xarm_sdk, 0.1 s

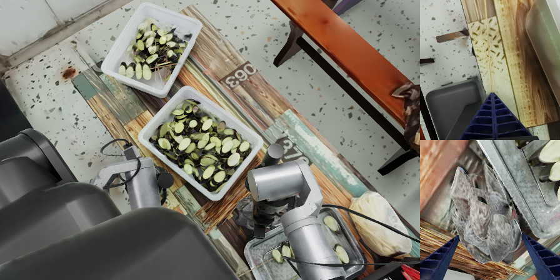R 317 -14 39, -5 -12 -99, -73 -67 12, 102. L 128 269 12, 5 31 -95, 98 -18 0, 2. Camera 148 -2 930, 22 26 -94, 77 -63 0
right.set_servo_cartesian([317.0, -13.8, 39.0, 173.0, -3.1, -46.9])
right.set_gripper_position(836)
left.set_servo_cartesian([128.1, 268.7, 12.5, -179.8, -18.4, 79.6])
left.set_gripper_position(18)

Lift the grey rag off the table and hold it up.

right.set_servo_cartesian([318.2, -12.5, 30.9, 173.0, -3.0, -46.6])
right.set_gripper_position(847)
left.set_servo_cartesian([128.1, 268.6, 12.5, -179.8, -18.4, 79.6])
left.set_gripper_position(0)
